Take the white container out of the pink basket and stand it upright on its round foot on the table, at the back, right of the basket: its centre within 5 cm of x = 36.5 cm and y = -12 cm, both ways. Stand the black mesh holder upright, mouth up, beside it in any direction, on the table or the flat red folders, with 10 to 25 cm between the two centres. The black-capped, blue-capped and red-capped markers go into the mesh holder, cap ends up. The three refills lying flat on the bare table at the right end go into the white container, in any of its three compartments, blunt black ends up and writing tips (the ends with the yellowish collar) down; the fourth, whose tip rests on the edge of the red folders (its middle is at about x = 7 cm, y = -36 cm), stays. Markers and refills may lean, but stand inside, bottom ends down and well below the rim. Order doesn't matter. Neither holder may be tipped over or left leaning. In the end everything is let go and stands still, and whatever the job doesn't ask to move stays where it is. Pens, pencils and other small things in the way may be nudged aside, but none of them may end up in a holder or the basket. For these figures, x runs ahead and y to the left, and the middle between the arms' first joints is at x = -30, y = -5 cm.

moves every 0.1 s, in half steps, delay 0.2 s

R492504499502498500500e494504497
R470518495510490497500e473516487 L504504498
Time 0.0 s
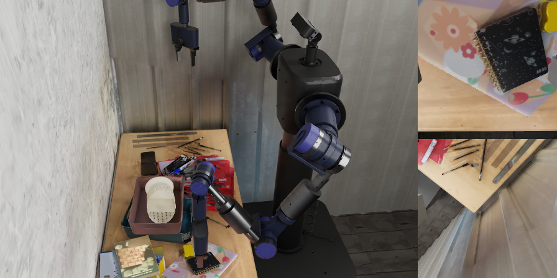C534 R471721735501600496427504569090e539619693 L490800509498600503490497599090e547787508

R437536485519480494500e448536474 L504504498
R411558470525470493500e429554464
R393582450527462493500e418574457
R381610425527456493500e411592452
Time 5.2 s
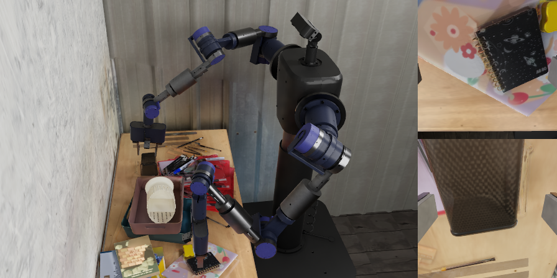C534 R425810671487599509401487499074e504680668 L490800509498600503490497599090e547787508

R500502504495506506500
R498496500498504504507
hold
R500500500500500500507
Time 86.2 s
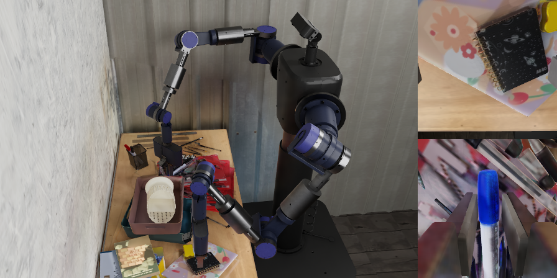C534 R452827653500600499423500564016e476679702 L490800509498600503490497599090e547787508

R500500500500500500494
R500460500
R500420500
R475418509489502513490
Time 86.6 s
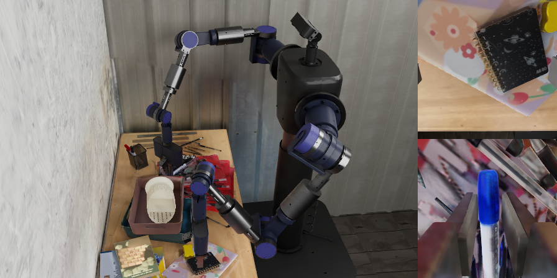C534 R453826653500600500423500564016e476677703 L490800509498600503490497599090e547787508

R455432521479504526490
R448438531477506530504
R451440527475506529500
R453444525475506529490
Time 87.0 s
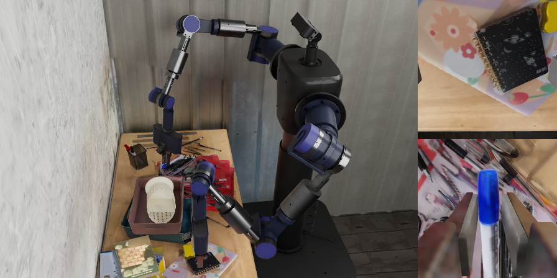C534 R447811656489599490424498565016e479662710 L490800509498600502490497599090e547787508

R455446523477504530490
R459448522477504530504
R462450520477504530500
R464454520477504530490
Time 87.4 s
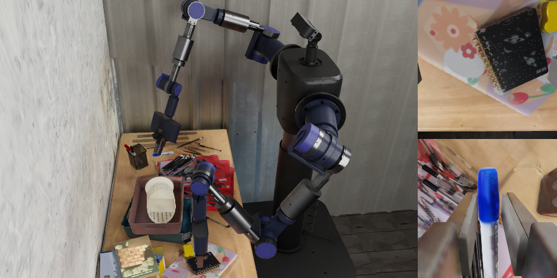C534 R437800661467591473428494569016e484649714 L490800509498600502490497599090e547787508

R466456520475506529490
R468460519475506529504
R470462517477506530500
R474468515477506528490
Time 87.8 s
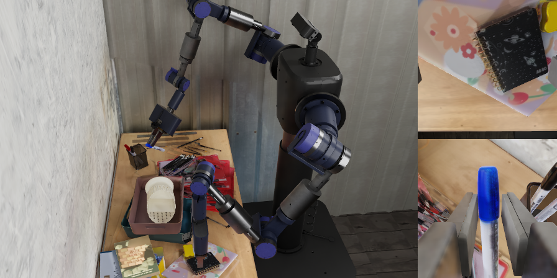C534 R430790665447574459432492573016e490646707 L490800509498600502490497599090e547787508

R476470516477506528490
R478474516477506528504
R480476514475506529500
R485480512475506529490
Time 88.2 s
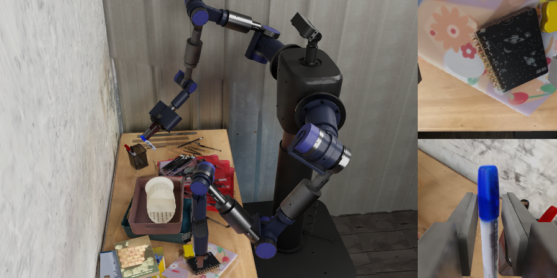C534 R424782667431553450437491577016e487653704 L490800509498600502490497599090e547787508

R487482513477506528490
R487486511477504528504
R489488511475504527500
R495496506486504515490
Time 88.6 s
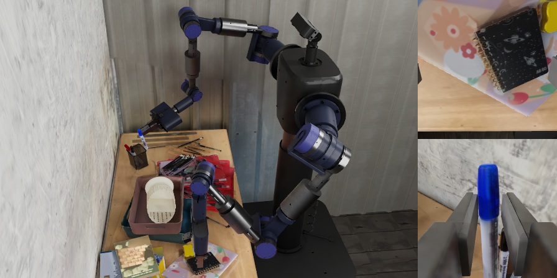C534 R420777669421527446442492581016e479667705 L490800509498600502490497599090e547787508

hold
R500498500500500500504
hold
R500500500500500502490
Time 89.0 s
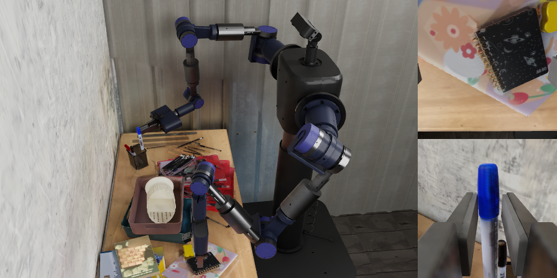C534 R419776670418516446444494583016e476678707 L490800509498600502490497599090e547787508

hold
R500500500500500500504
hold
R500500500500500500490
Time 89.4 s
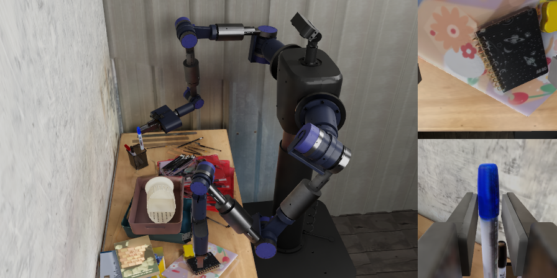C534 R419776670417515446444493583016e476678707 L490800509498600502490497599090e547787508

R483500530488514503490e489526513
R458502594467538511504e472576535
R459508616466544513500e471588541
R483510567485522506490e486546523
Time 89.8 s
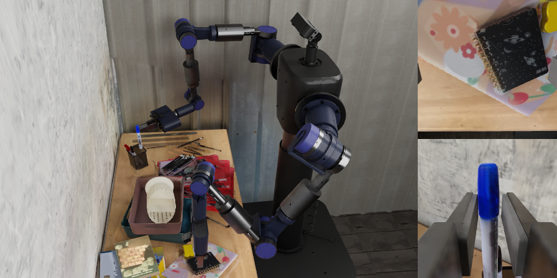C534 R416775675413509451451499587016e475681708 L490800509498600502490497599090e547787508

R498502516496504502490
R500500500500500500504
hold
hold
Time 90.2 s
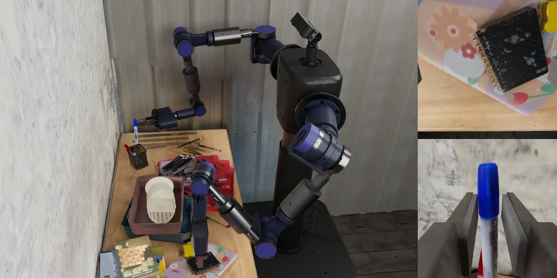C534 R413777687407501464464506593016e471690713 L490800509498600502490497599090e547787508

R500512500498500500490
R500524500500500500504
R502530500
R500530500
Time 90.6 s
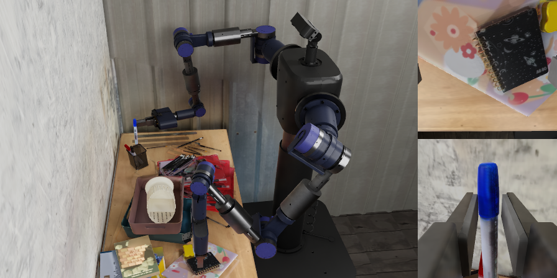C534 R412778687407500464464507593016e471692713 L490800509498600502490497599090e547787508

R500530500500500500490
R500528500
R502530500500500500504
R502528500
